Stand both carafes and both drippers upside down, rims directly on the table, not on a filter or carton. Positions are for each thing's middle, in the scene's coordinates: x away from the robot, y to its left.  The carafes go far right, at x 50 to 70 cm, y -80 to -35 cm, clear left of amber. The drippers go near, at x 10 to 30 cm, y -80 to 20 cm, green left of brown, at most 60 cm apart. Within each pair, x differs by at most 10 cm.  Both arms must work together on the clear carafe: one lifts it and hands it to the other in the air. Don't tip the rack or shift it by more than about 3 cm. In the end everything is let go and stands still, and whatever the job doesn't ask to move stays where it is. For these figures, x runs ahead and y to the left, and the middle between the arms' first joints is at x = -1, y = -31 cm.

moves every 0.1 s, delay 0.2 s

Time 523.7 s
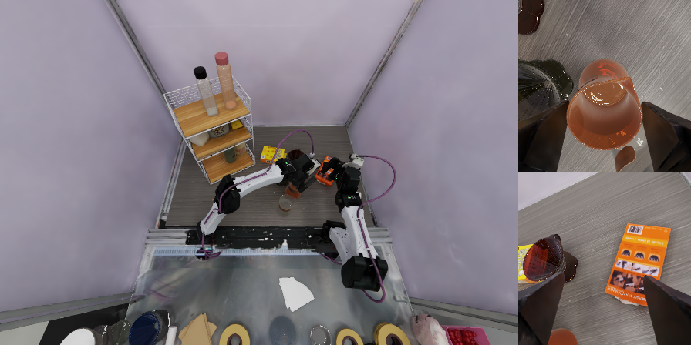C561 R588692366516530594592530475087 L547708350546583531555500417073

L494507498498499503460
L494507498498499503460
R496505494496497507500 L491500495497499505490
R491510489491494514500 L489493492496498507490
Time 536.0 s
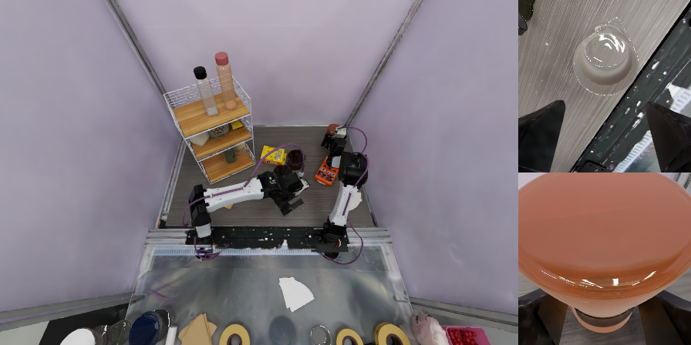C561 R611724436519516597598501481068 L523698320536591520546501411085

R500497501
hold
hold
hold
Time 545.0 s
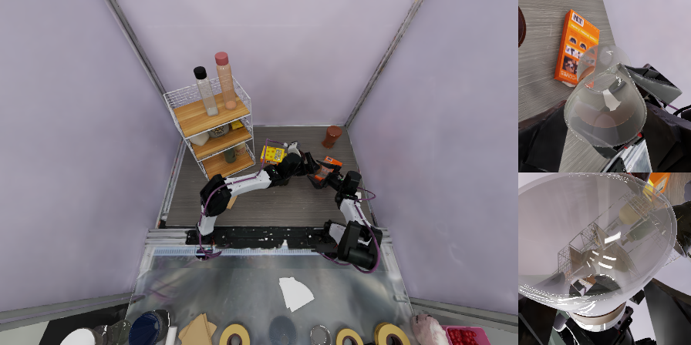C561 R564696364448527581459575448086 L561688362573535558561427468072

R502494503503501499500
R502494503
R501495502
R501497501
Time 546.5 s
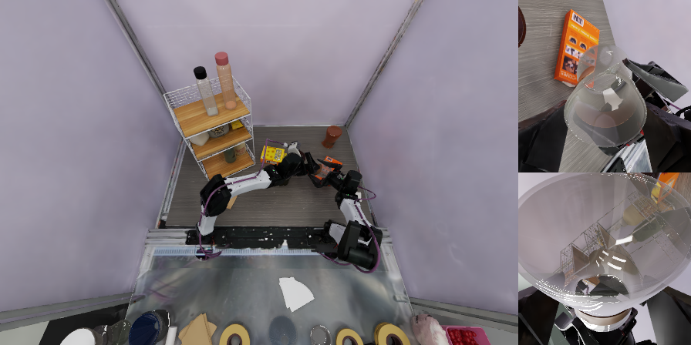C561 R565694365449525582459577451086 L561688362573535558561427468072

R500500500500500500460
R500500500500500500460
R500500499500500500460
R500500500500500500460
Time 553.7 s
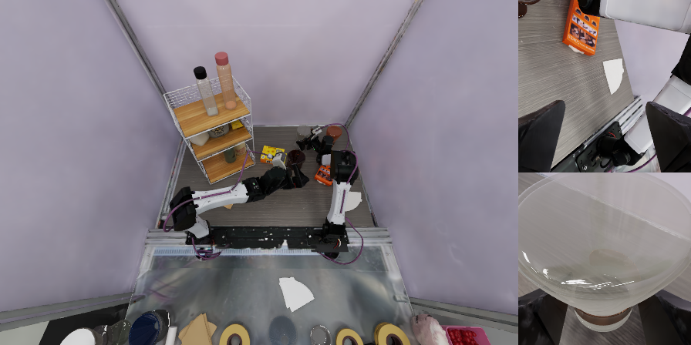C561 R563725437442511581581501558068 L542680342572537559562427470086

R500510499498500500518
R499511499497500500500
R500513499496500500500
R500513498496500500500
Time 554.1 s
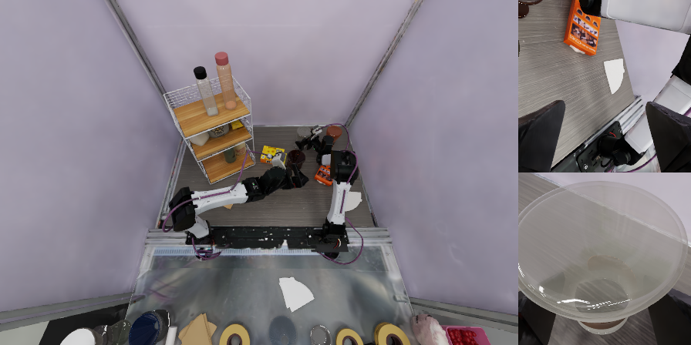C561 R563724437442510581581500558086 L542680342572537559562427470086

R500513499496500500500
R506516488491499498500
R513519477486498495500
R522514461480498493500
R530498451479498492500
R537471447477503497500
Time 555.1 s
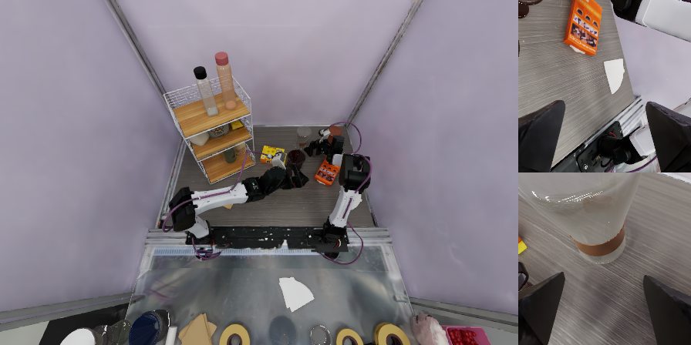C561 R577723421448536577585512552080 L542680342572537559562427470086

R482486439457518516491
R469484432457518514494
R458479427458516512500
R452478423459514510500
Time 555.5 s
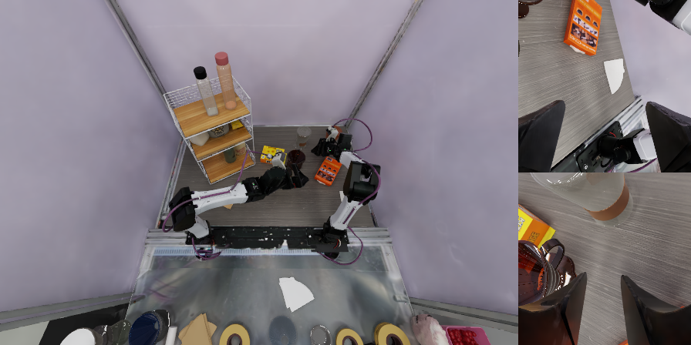C561 R577717407454555570588536529039 L542680342572537559562427470086

R452481421458514509500
R454487424457513508500
R455491427457513508500
R459493435460512506500
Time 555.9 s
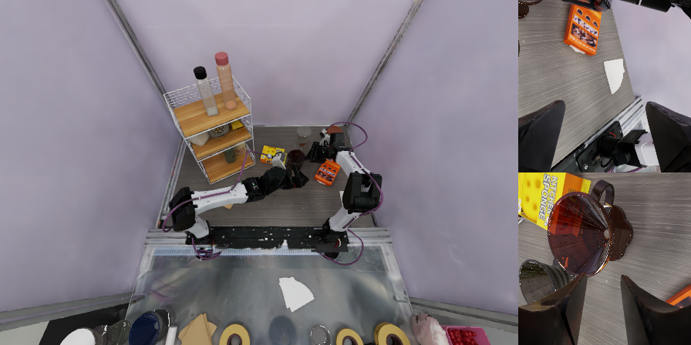C561 R562712387455573551586550504038 L542680342572537559562427470086

R463494441463511504500
R469494455472509502500
R473496467479507501500
R480501480487504501500
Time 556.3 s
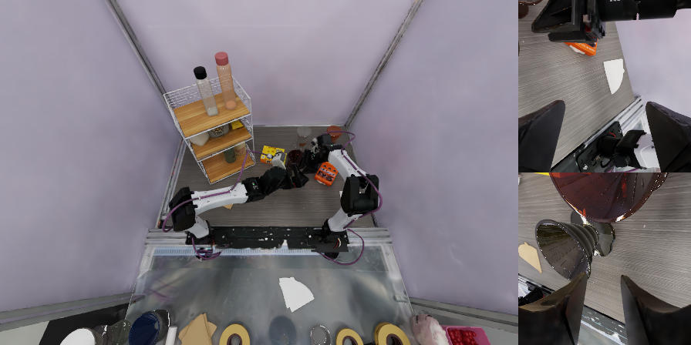C561 R549713370454585525583551479038 L542680342572537559562427470086

R485504489493502502500
R492504494496501501500
R495504495496501501500
R496504495496501501500
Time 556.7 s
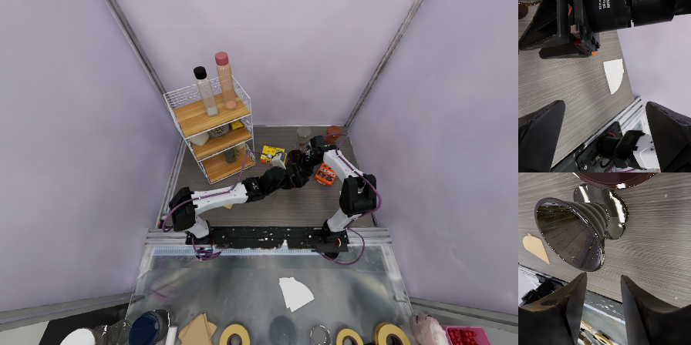C561 R543713365454587518582550472038 L542680342572537559562427470086

R496503494496501501500
R496503494497500501500
R497502494497500501500
R497502494
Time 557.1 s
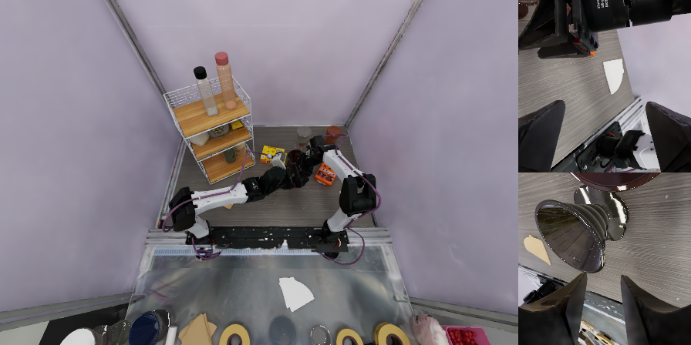C561 R543713365454587518582550471038 L542680342572537559562427470086

R498501496
R498501497
R499500497
R499500497
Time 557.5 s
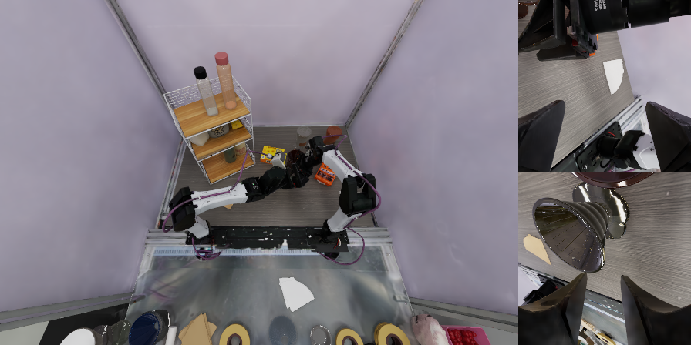C561 R543714365454587517582549470038 L542680342572537559562427470086

R499500498
R499500498
hold
hold
hold
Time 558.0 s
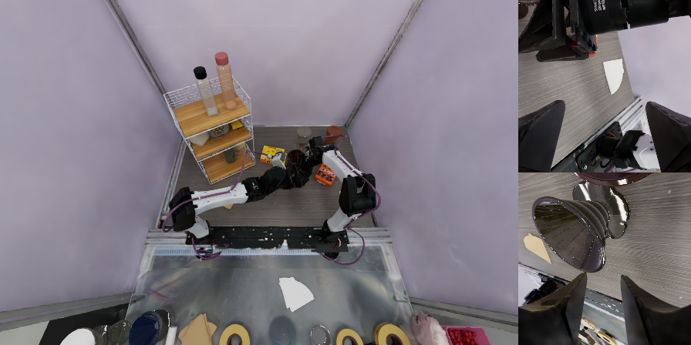C561 R542714364453587516581550470038 L542680342572537559562427470086

hold
R495509506500501499500
R490518514501502499500
R486525516
R486527518503502499500
R489522516504502499500
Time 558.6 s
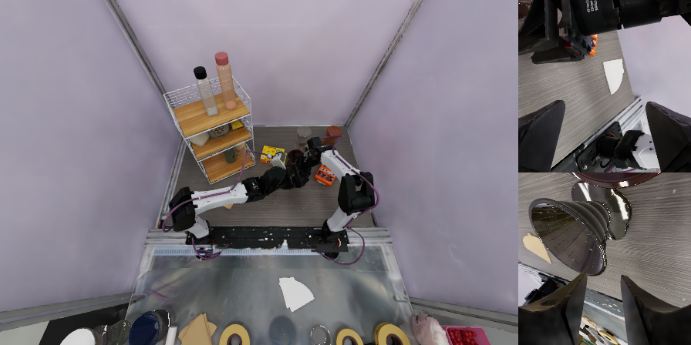C561 R540717364453587514581549468038 L542680342572537559562427470086

R491516514505502499500
R496510512505501499500
R499505510505501499500
R502499510505501499500
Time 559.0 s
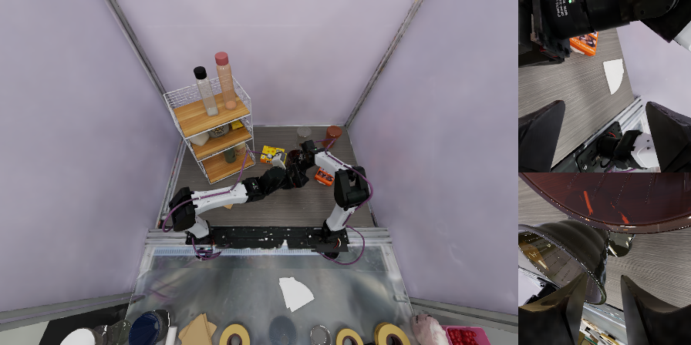C561 R536724365452587512581549467038 L542680342572537559562427470086

R504496510505501499500
R503496510505501499462
R504496509505501499462
R504496510504501499477
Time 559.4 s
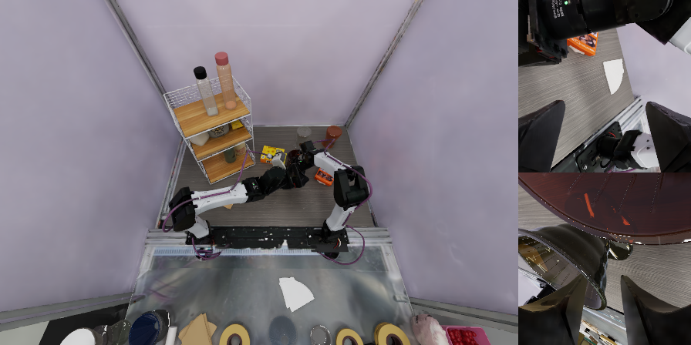C561 R535725365452587512581549468031 L542680342572537559562427470086

R504496509505501499492
R504496509505501499492
R503496509505501499492
R503485506503501499492 L498492497498501492500
R501473503501501500492 L497484494495502485500
R498461506504502503492 L490476487491503476500
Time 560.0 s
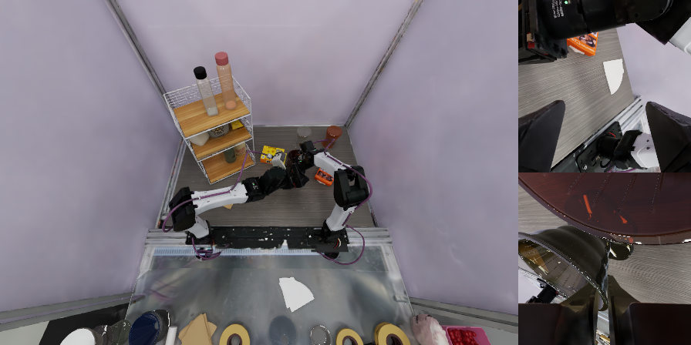C561 R535725365452587512581549468009 L542680342572536559561427470086

R493450509507503508492 L483464484489503469500
R484436504513504518492 L471457478487503463500
R476424498517504528492 L464453473485504459500
R470415486520503536492 L455455466484506457464
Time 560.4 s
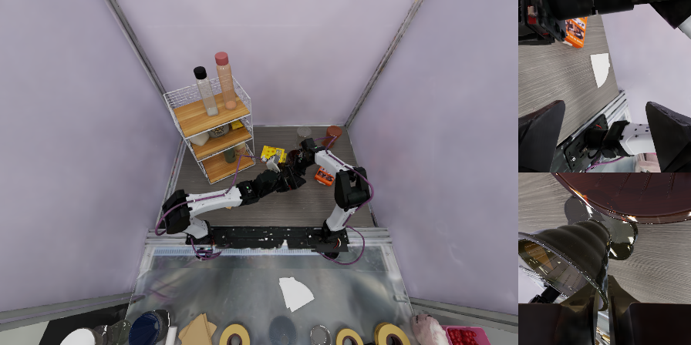C561 R535719367451586515580551468009 L538679338579529555548416475086

R468414476521502541492 L450456462484507457464
R471415467521502542492 L447458462484507457475
R473413462521501543492 L447458463484508458500
R480411459522500543492 L450461469484508460500
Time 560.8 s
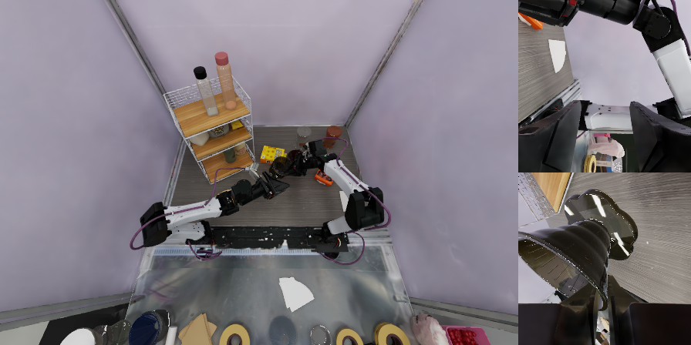C561 R529699361432566532561575475009 L522671328587507549515402488051

R484409458524499542492 L453465473485508463500
R491414459524497539492 L465474481487508470500
R498420460523497535492 L475481487489507477500
R503432465520497530492 L493482496493506484500
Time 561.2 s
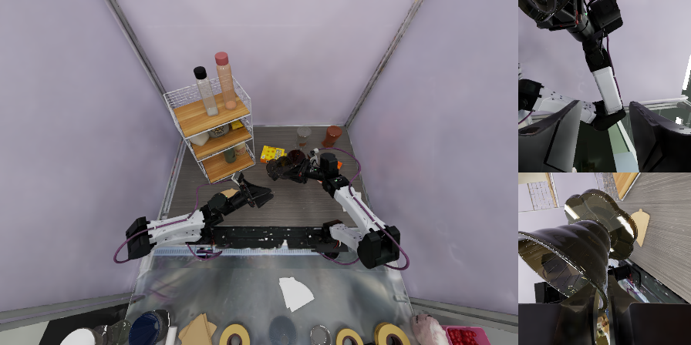C561 R525680348416531545529595489009 L506661318587481545478403501050

R505442468518498525492 L505481503495504489500
R505457475514498519492 L514490508497502495500
R504469481511498513492 L517494511498501499500
R502479489508498508492 L510488507
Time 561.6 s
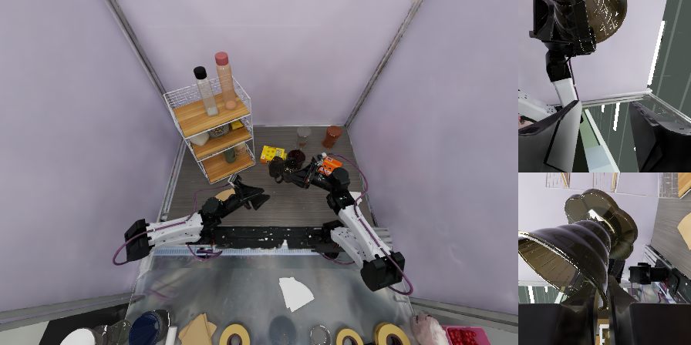C561 R526665338412500548503600505009 L504658317585471544464407509050

R501485493506499505492 L504483504500500496500
R500488496505499504492 L499480500501501495500
R500490497505500503492 L499482500501501495500
R500490497505500503492 L499484500501501496500
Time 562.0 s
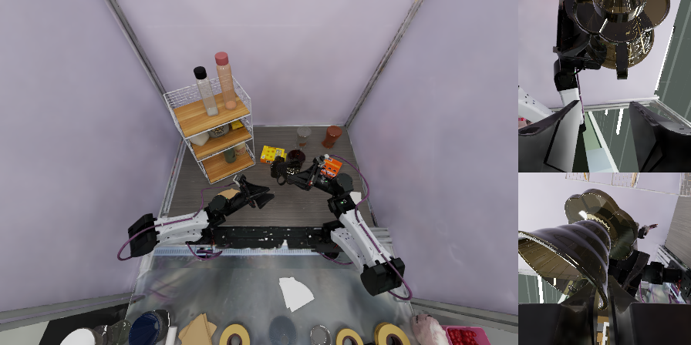C561 R526661335412492547496599509009 L508661319586475544467406511050

R500490497505500502492 L499484500501501496500
R500491498505500502492 L500486500500501496500
R500494499504500501492 L500491500
R500496500 L500497500
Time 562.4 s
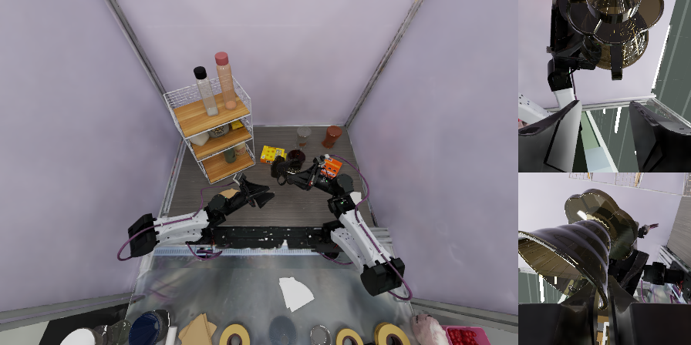C561 R526660335412490546495599511009 L508658319586473544465407510050

hold
L501502501
L501502501
L501502501
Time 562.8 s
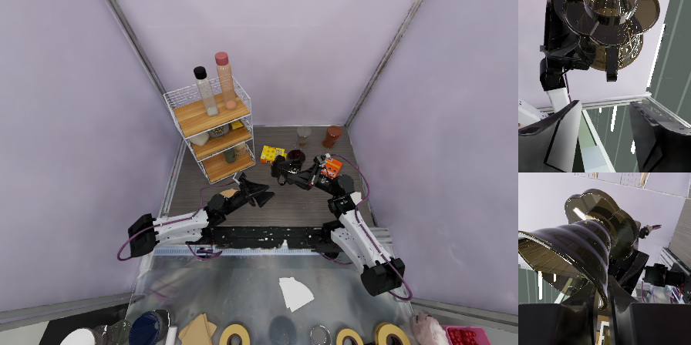C561 R526658334412488546494599514009 L507656319585471543463408511050

hold
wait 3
L504499500500504502500
L508498501500508503500
L512490507501511503500
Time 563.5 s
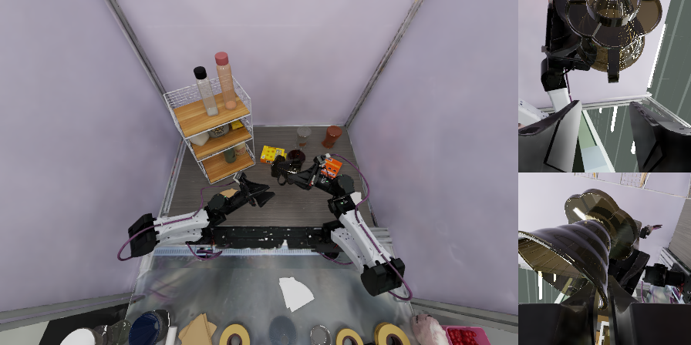C561 R526658334412488546494599514009 L508657319586471543463408511050

L516487510501512503500
L520488510501509503500
L522491507501506502500
L521498504500503502500
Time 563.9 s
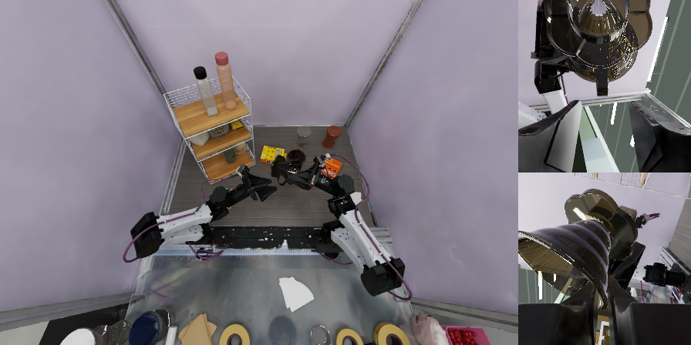C561 R526658334412488546494599514009 L511652324588471538464407511050

L518502505499501503500
L510501502
L505498500
L502500498
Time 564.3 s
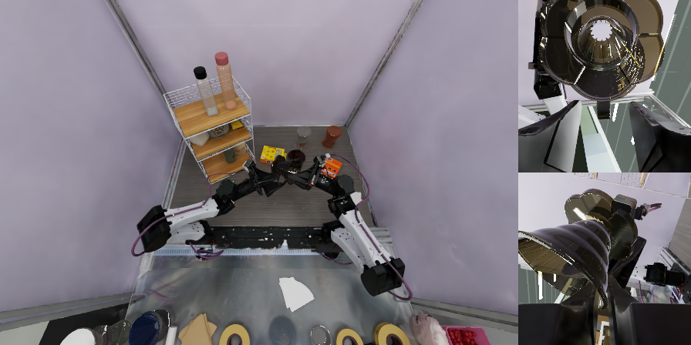C561 R526658334412488546494599514009 L517651327590473535467407513050

L502501498
L502502498
L502502498
L502502499
L501502499
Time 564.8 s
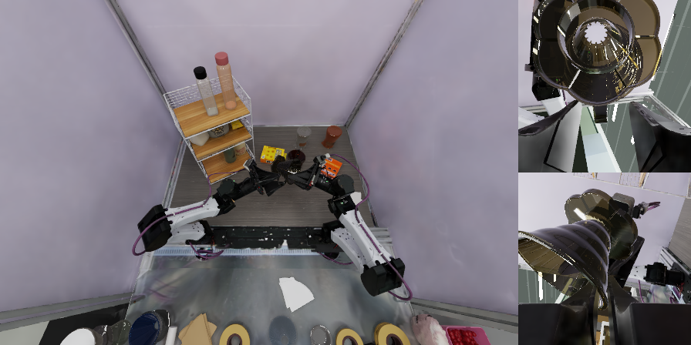C561 R526658334412488546494599514009 L517650327590473535467407513050

hold
hold
hold
hold
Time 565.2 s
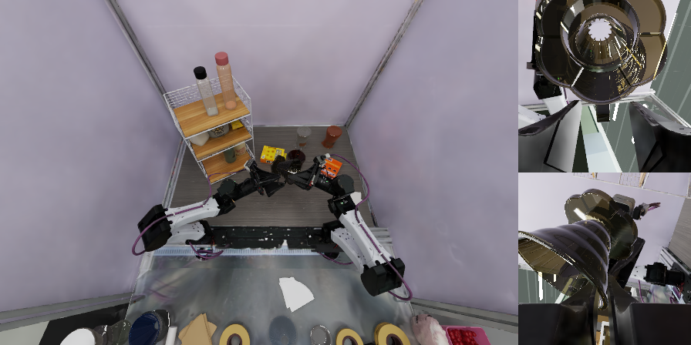C561 R526658334412488546494599514009 L518651326590474534468406513050

hold
hold
L499498500500500499460
L499498500500500499460
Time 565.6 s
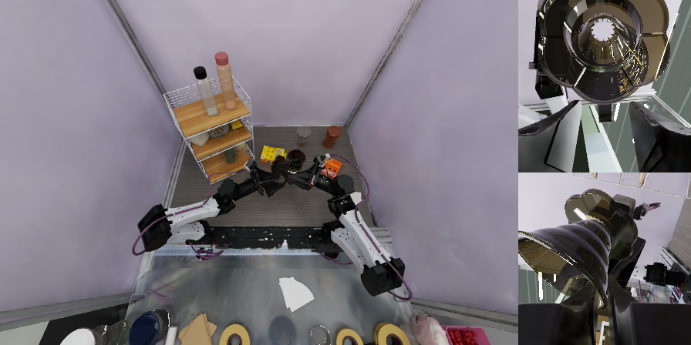C561 R526658334412488546494599514009 L518651326590474534468406513050

L499498500500500499461
L499498500500500499487
L499498500500500499487
L499498500500500499487
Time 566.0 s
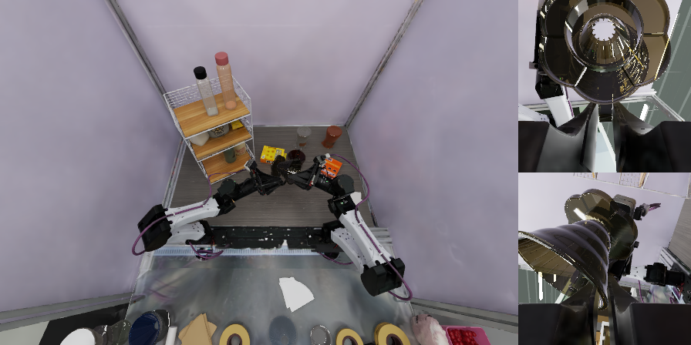C561 R526658334412488546494599514009 L518651326590474534468406513014

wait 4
R500500500500500500530
R500500500500500500530
R500500500500500500526
hold
hold
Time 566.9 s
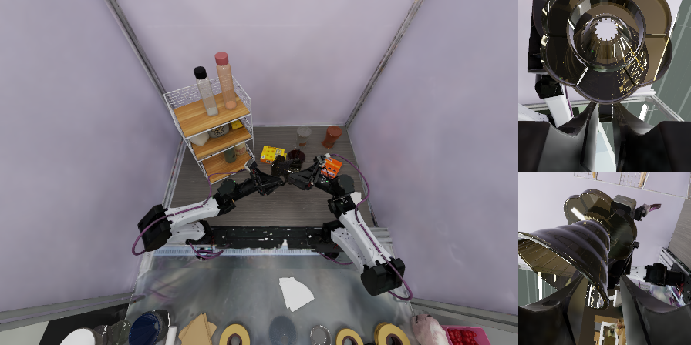C561 R527658334412488546494599514038 L518651326590474534468406514013

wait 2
R508501491499497501500 L492502502501501501490
R516502483499494501500 L485505504501503503490
R524510484496495500500 L480513507503502508490
R528521488493497498500 L480525510503502513490
R523536507484502495500 L487547508506501523490
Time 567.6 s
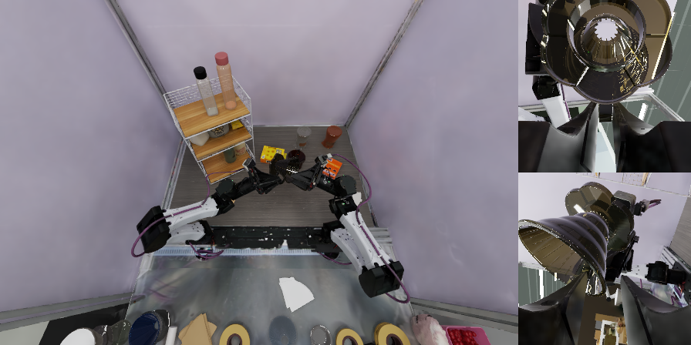C561 R529657333412486546493599515038 L515649328590472535466406511013

R519544523478507494500 L493565508509500530490
R511563537469509489500 L498579509513499537490
R507577544463511484500 L499585510517499540490
R510581548462513477500 L500585510520498542490
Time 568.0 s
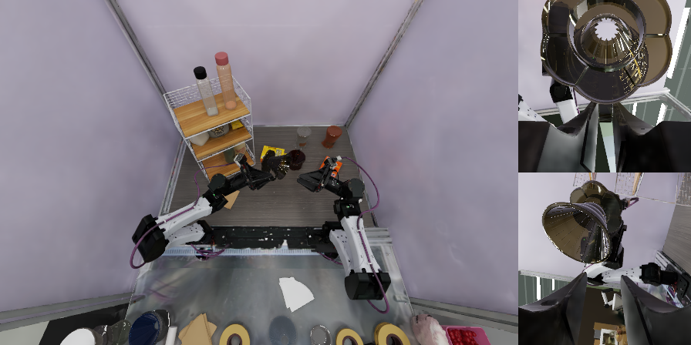C561 R537661335415493552497600509038 L509653332591480536479402500013

R516582547463514472500 L499582510522498542490
R525574546467513467500 L498577509524500541490
R532568544470511464500 L496572510525501540490
R540561542472509462500 L493566512526502539490
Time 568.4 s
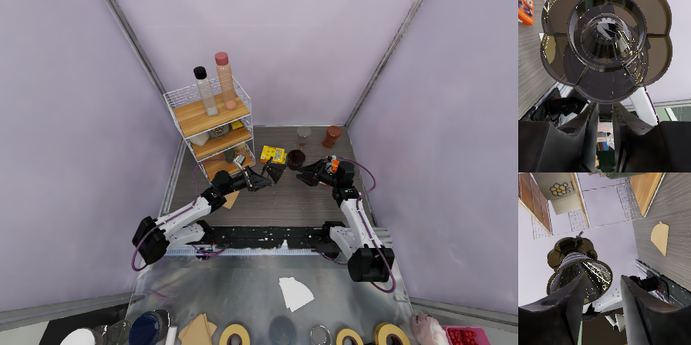C561 R541681353425529560513595472038 L508671335593504537512403479013

R545557540473507462500 L490559513527502539490
R543555535473505465500 L486555515527503539490
R541554531474503468500 L483554515527503539490
R533547526480502475500 L477557515525504540490
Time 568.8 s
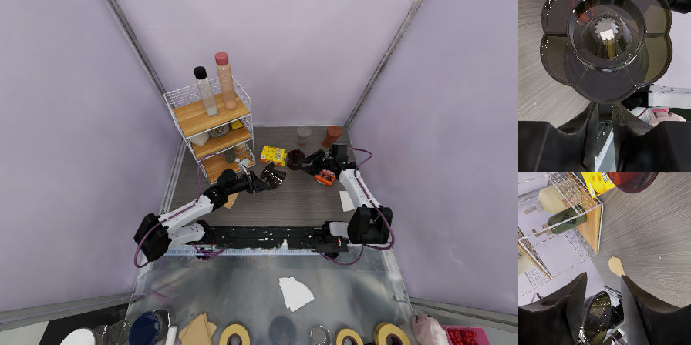C561 R550696371447566554539575447038 L506688338588525540543421456013

R525540523486502481500 L473559516524504541490
R512533510489501490500 L469557516522504542490
R503527500491501496500 L466555515521504542490
R499519494493500500500 L469546514519504537490
